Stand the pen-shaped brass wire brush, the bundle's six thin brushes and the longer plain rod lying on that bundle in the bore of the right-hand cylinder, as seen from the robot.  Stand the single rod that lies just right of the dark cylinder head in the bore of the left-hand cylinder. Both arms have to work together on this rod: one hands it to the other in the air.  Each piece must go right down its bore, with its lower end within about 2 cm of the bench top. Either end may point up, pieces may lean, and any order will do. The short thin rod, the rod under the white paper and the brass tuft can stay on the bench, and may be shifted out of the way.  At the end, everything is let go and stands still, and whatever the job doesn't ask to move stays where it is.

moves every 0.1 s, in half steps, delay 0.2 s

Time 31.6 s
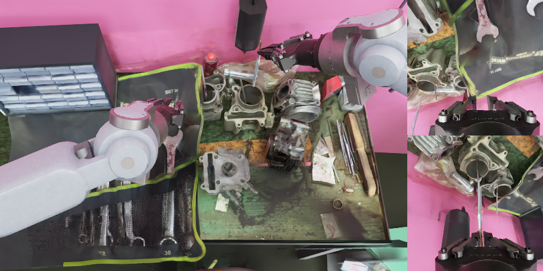C566 R534662371449569551428498431006e644606278 L490681352518572567404499527020e393630266

R500580502497498495494
R500582502494500497494
R502586500494500497494e481500525
R502574500497500495494e480494523
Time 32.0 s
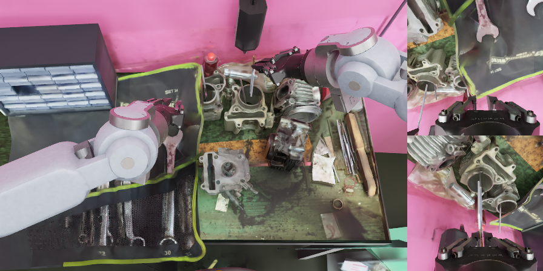C566 R533677373450571549430500429006e641605282 L490681352518572567404499527020e393630266

R504564501
R501542504
R504538499496500497494
R502518500
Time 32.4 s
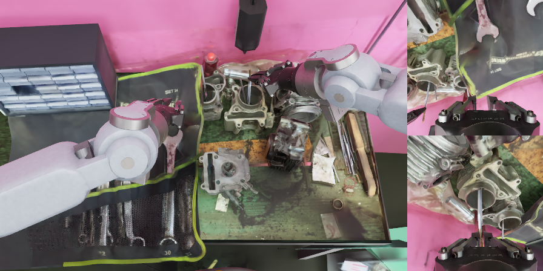C566 R533690373452573548430500429006e638605286 L490681352518572567404499527020e393630266

R500508500
R502506498
R502506498
hold
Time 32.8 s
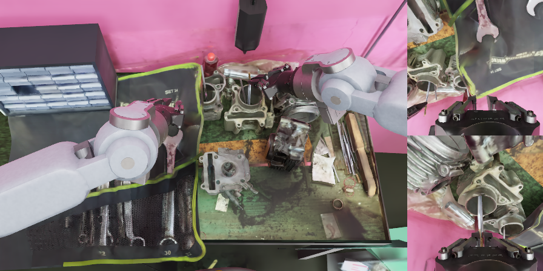C566 R533693373452574547430500429006e637606287 L490681352518572567404499527020e393630266

hold
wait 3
R500500500500500500514
R500500500500500500511
R500500500500500500509
